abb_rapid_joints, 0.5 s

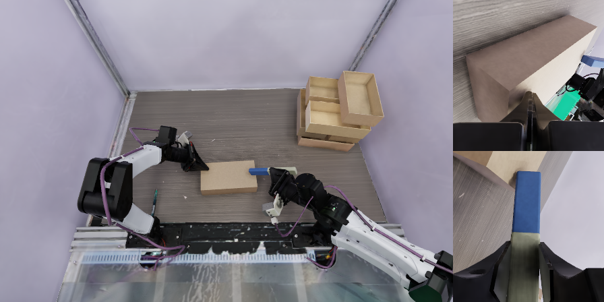R joints 45 31 14 -15 -3 -100, 202 -138 121, 57 65 -51, 23 47 85, 31. L joints -11 91 45 -20 45 -35, 257 118 71, 15 -75 -64, 18 -62 77, 0. Camera -113 16 856, 49 2 -87, 0 -100 -3
T_ROB_R: MoveAbsJ [44.9,30.5,14.3,-14.5,-2.6,-99.6], vmax, fine, tool0;
T_ROB_R: g_MoveTo 31.2;
T_ROB_L: MoveAbsJ [-10.6,91.2,45.2,-19.6,45.0,-35.2], vmax, fine, tool0;
T_ROB_L: g_MoveTo 0.0;

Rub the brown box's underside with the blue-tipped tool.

T_ROB_R: MoveAbsJ [45.0,31.2,23.4,-27.2,-3.7,-99.9], vmax, fine, tool0;
T_ROB_R: g_MoveTo 0.0;
T_ROB_L: MoveAbsJ [-10.8,90.8,47.1,-24.2,43.2,-34.4], vmax, fine, tool0;
